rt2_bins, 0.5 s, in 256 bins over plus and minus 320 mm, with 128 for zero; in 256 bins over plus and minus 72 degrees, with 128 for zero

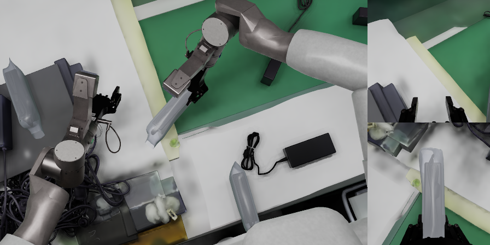R 455 21 117, -25 43 -87, 86 50 0, 32. L 519 202 178, 68 -44 -58, -55 -84 0, 47. Camera 141 131 1255, 21 -7 -97, -33 -94 0

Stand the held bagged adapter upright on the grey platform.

0 128 128 128 128 128 128 255 93 91 123 130 131 88 80
